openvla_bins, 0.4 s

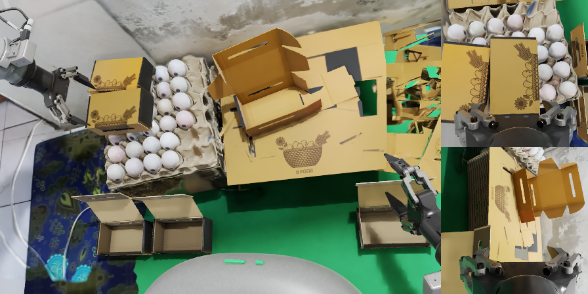R 307 52 704, -22 -54 81, -27 -77 -58, 97. L -312 -98 921, 50 31 81, -2 94 -35, 96. Camera 1006, -32 -33 -89

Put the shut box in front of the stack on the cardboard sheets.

128 128 128 128 128 128 255 132 134 138 128 130 129 255
